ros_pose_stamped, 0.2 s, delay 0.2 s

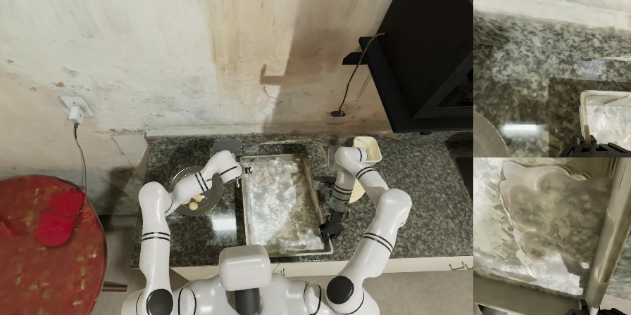R 194 -298 61, -64 15 -76, 9 -96 -27, 8. L 477 -3 66, 41 -14 -90, 3 -99 17, 8. Camera -22 25 1071, 49 -1 -87, -3 -100 -1
right_pose: {position: {x: 0.1939, y: -0.2975, z: 0.0611}, orientation: {x: -0.933, y: -0.090, z: 0.330, w: 0.113}}
right_gripper: {position: 0.0084}
left_pose: {position: {x: 0.4772, y: -0.0030, z: 0.0665}, orientation: {x: 0.975, y: 0.031, z: 0.207, w: 0.080}}
left_gripper: {position: 0.0080}

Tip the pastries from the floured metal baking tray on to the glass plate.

right_pose: {position: {x: 0.1946, y: -0.2956, z: 0.0417}, orientation: {x: -0.930, y: -0.092, z: 0.337, w: 0.118}}
right_gripper: {position: 0.0000}
left_pose: {position: {x: 0.4775, y: -0.0024, z: 0.0428}, orientation: {x: 0.977, y: 0.036, z: 0.195, w: 0.077}}
left_gripper: {position: 0.0000}
